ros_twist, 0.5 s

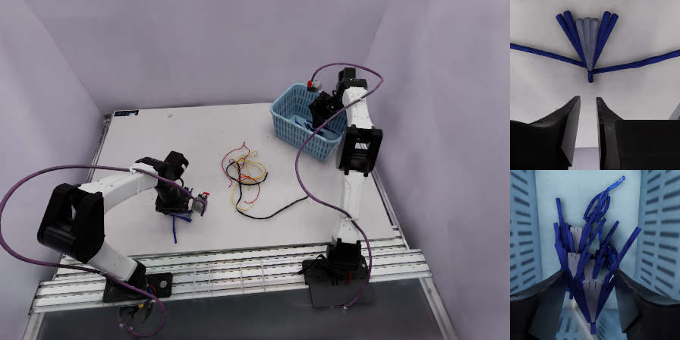R 552 -352 105, 43 46 -77, 74 -68 0, 52. L 238 228 45, 0 0 -100, -99 14 0, 20. Camera -186 -46 864, 57 -4 -82, -8 -100 -1

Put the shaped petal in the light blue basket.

right_twist: {linear: {x: 0.001, y: 0.001, z: 0.001}, angular: {x: 0.00, y: -0.01, z: 0.00}}
right_gripper: {position: 0.045}
left_twist: {linear: {x: 0.004, y: -0.001, z: 0.000}, angular: {x: -0.01, y: -0.01, z: -0.02}}
left_gripper: {position: 0.021}
